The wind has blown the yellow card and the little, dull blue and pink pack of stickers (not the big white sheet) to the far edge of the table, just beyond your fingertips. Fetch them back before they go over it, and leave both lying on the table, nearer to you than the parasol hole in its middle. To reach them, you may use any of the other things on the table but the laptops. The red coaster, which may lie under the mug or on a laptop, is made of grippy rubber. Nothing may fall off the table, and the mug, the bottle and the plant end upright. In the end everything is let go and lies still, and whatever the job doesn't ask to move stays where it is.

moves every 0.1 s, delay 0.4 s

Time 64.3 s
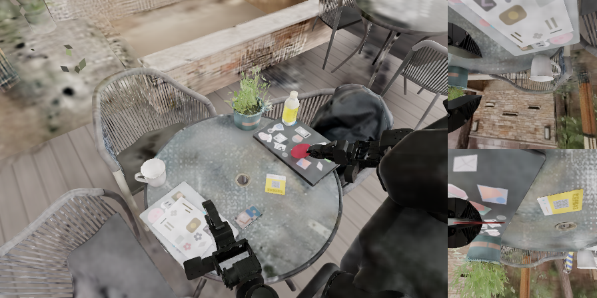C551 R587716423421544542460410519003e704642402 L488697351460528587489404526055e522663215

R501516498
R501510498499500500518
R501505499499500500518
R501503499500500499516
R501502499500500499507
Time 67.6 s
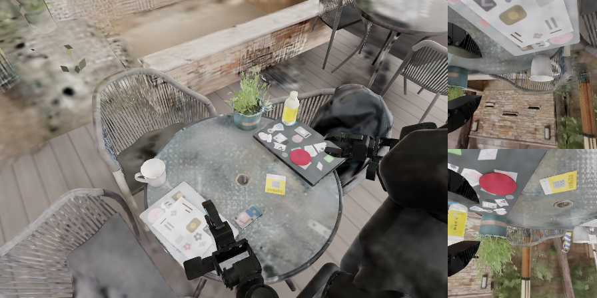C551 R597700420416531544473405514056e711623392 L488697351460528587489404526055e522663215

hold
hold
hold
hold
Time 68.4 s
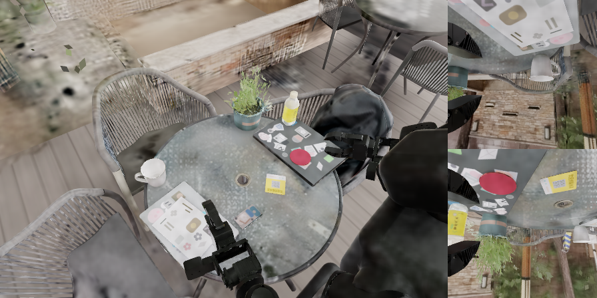C551 R597700420416531544473405514056e711623393 L488697351460528587489404526055e522663215

hold
hold
hold
hold
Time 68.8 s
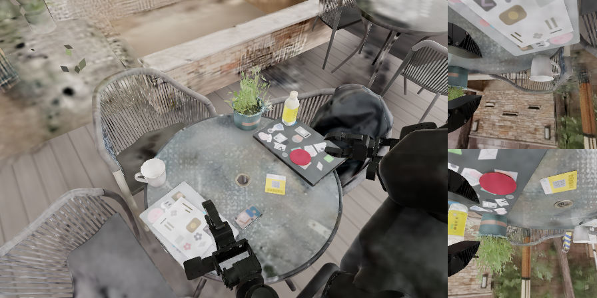C551 R597700420416531544473405514056e711623393 L488697351460528587489404526055e522663215

done
